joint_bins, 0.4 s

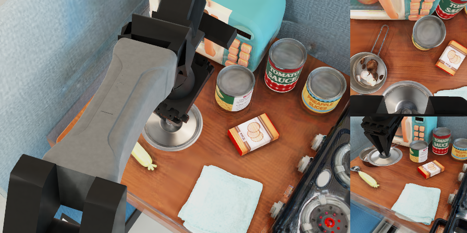R joints 16 89 70 -54 5 14, 285 81 99, 31 0 -95, 3 -100 0, 14. Camera -7 -128 828, 37 25 -89, 56 -83 0

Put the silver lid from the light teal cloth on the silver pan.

146 150 145 130 134 145 0
